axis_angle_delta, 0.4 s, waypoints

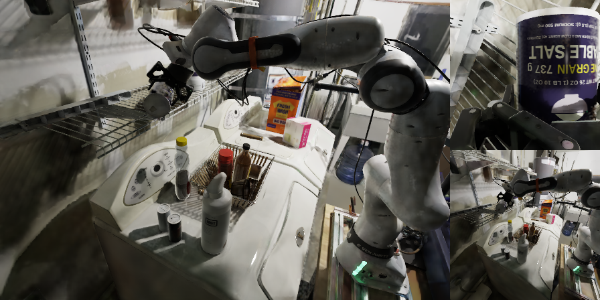R 777 46 359, 63 7 -78, -68 -43 -59, 85. Camera 266 655 624, 33 -79 -52, -91 -42 6

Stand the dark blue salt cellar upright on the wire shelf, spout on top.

position: 0.3 -0.1 -0.1; rotation: 0.86 0.49 0.11 0.4
